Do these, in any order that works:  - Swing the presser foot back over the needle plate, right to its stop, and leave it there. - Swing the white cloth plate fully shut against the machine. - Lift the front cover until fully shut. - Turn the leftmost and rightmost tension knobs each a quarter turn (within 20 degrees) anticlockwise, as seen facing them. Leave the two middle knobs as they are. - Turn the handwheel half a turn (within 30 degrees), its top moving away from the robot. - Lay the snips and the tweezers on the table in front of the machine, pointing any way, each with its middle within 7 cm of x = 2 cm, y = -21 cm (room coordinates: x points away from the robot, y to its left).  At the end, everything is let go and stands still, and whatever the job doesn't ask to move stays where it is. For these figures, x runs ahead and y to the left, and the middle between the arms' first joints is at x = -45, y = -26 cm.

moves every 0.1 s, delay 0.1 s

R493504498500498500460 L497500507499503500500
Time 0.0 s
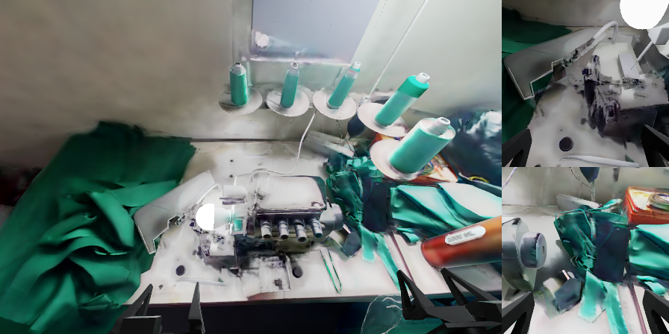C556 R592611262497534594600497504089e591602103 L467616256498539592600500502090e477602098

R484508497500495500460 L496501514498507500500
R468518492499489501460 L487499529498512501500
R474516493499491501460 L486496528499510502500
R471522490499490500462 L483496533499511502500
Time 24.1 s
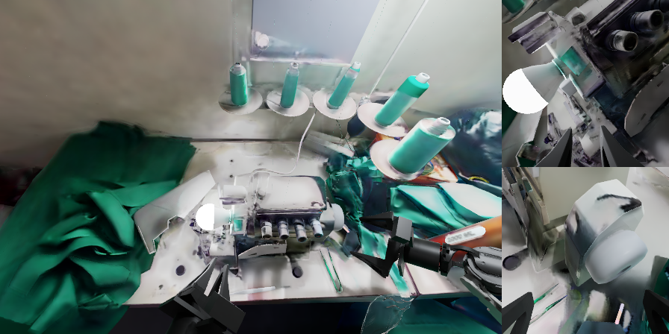C556 R573626284432558544550493586090e655585161 L488604265529540587579542455012e429596119

R494509477490514501500e484516472 L474506505491499496500
R484519464489523499500 L465511508487498494500
R482525457488534495500 L452513512484496493500
R475531449487539495460e419546432 L447514525483495492500
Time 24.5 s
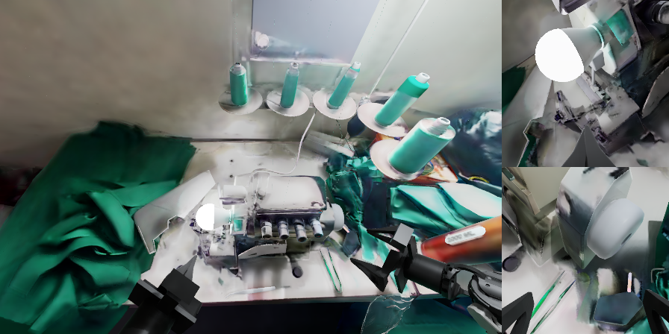C556 R574628278444565552568499573090e651589152 L477606267530548582582530452000e426595120

R474535446487542494460e394547428 L448512536486495495500
R478539452488540495473e392540434 L466511547489497495500
R482542458490540496493e391533439 L473512555491496497500
R486539465492533497500e408524451 L475512562492496498500e499499566
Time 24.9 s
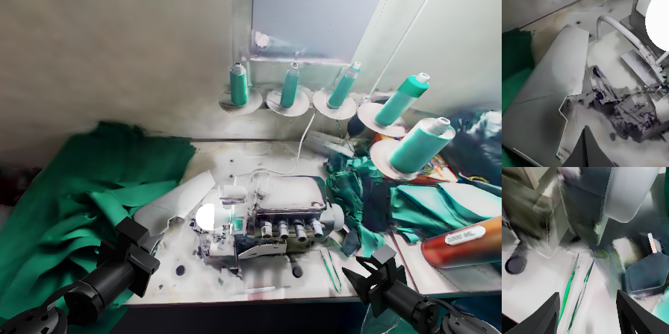C556 R568635269465571561587500549046e633600137 L456612278530561573588512454000e422595132

R487536469492527498500e425517460 L473513568491495497500e500495572
R488528475494519499500e448510472 L472513570491495497500e501492574
R491517483496511500500e472504484 L470512572491495497500e502488576
R493507492498503501500 L474509561492496498500e502487565
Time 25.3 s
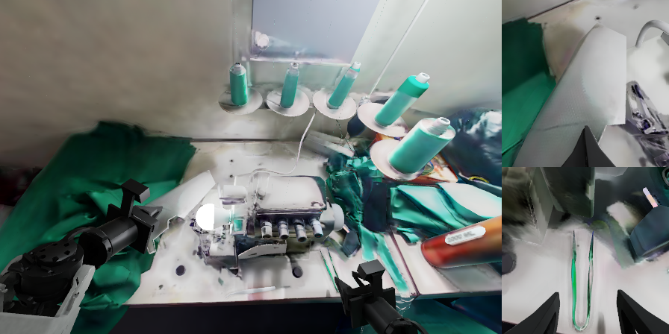C556 R565644261487575565598499521046e613606126 L448618298528567569591505458000e422595153

R500502497 L479505550494497498500e501487554
R504500500 L486501533496498498500e500490535
R502500500e507499502 L492497516e500495517
Re507499502 L499496504
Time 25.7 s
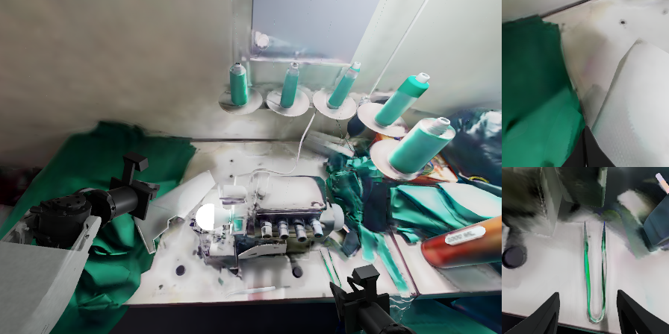C556 R564645259486576564598501520046e611606124 L442620313527570566592501461000e422592168

L502504497
L501505496
L501504496
L501503497
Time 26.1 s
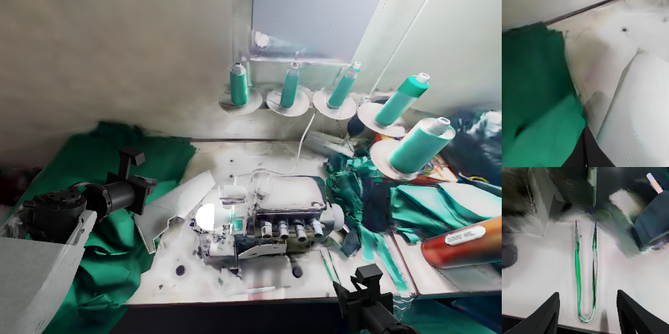C556 R565645260488576564598500520046e613606125 L442618314527569567592501461000e422591170

L501502498
hold
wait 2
R499505505 L498504503
R498510511 L495508506
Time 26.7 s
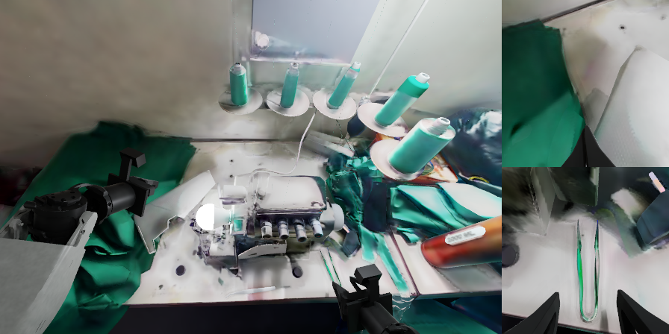C556 R565646260487576563598500520046e613606125 L442619313528570566592500461000e422591170

R498515517 L493517509
R498517521500499500500e509502525 L492522510
R496516518e512501523 L496520505
R498512514 L503517498
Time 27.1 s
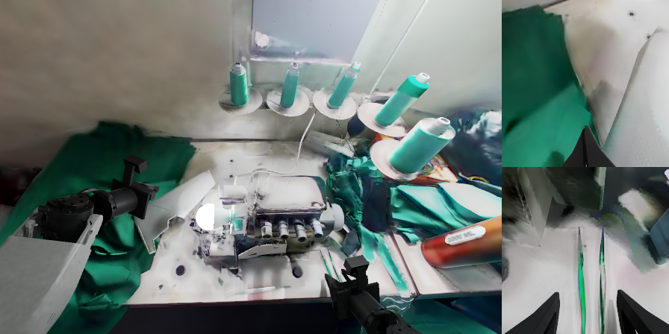C556 R562652265486577563598501521047e613607131 L439628315528571565592499461000e423591170

R506508509 L509510489e498503489
R504508504 L512505483e496503483
R502507500e510498505 L513504476
R503506499e513497505 L511502475
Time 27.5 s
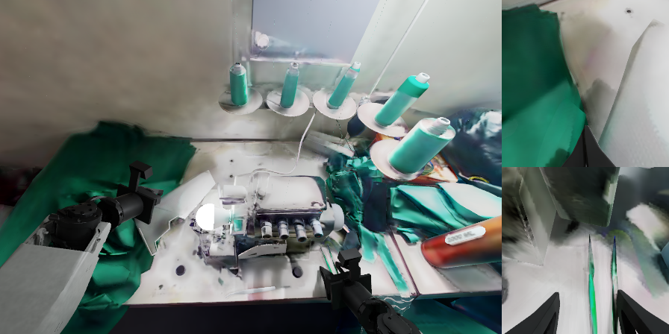C556 R561653269485575565598501521047e614607136 L441630313527570566592501461000e423592168

R505507497498500499470 L513503475
R505505498499500500470 L513503476
R501505496499500500482 L514503478
R499506496e511497504 L515502480
